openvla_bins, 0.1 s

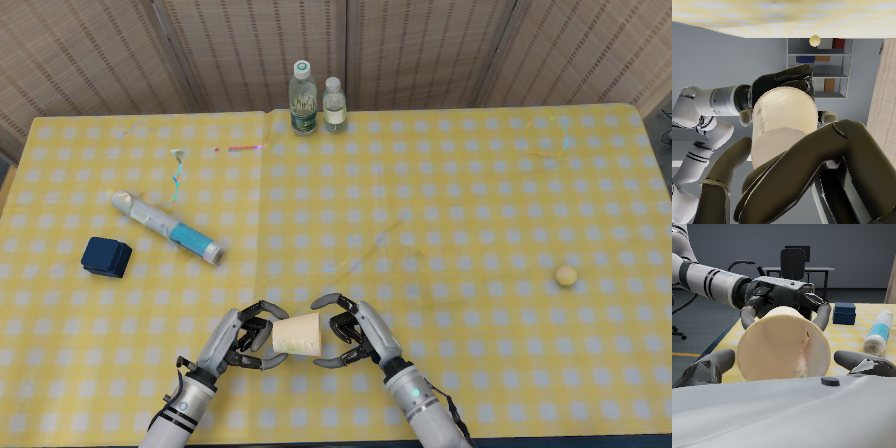R -28 185 750, -100 4 -4, -6 -91 40, 82, tips -18 80 136, -25 149 137, -30 87 92, -42 91 72, -59 88 68. L -89 188 747, 100 -4 1, -4 -91 40, 54, tips 7 87 126, 25 131 140, 32 81 94, 39 80 74, 53 87 60. Camera 872, -1 -40 -92

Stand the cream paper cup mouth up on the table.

126 128 128 128 128 128 216 128 128 128 128 128 128 128 128 128 128 128 128 128 128 128 128 128 128 128 128 128 124 128 128 128 128 128 128 128 128 128 128 128 128 128 128 128
